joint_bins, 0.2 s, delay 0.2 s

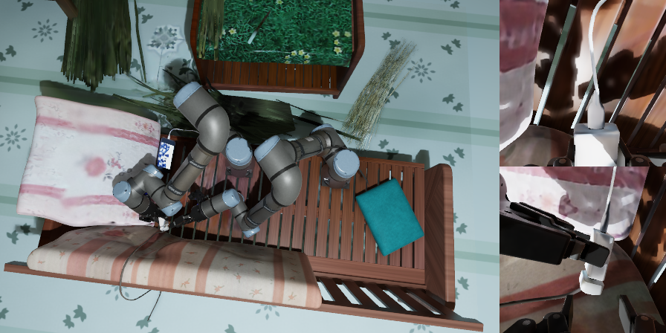R joints 38 -137 -103 39 82 93, -349 492 111, -45 81 -36, 18 -32 -93, 47. L joints 49 -99 -120 -55 115 119, -331 554 95, -23 -35 -91, 36 -90 26, 38. Camera -464 137 1750, 25 3 -97, 12 -99 0

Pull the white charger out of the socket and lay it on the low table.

127 126 132 126 129 128 133 128 128 128 128 128 128 0
